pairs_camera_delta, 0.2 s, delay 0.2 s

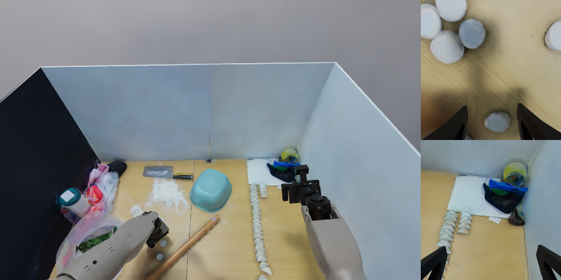R 340 180 831, 7 -15 99, 99 -12 -9, 89. L -239 445 943, -6 63 77, 71 -52 47, 48. Base. Camera 1020, 0 -68 -73

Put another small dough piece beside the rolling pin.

R: position x=+0 y=+0 z=+0 | L: position x=+15 y=+9 z=-5 rotation rx=-0.6 ry=+3.8 rz=+3.3 grip=+1 | base forward=+0 left=+0 turn_left=+0.0
